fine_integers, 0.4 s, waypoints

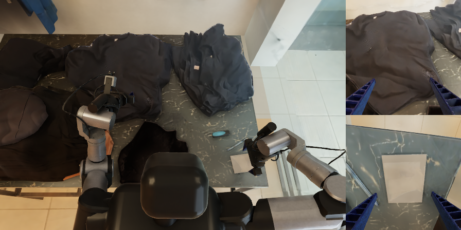R 249 -392 53, 0 0 -100, -99 -13 0, 102. L 536 220 222, 80 -12 -58, -14 -99 1, 103. Camera 3 -16 1099, 42 -1 -91, 0 -100 1
24865,-39158,5254,23638,-20678,60,10234,53565,21992,22204,27248,-1913,13940,10340

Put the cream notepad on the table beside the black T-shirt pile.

24554,-39145,1189,23583,-20695,1,10302,53565,21992,22204,27248,-1913,13940,10340
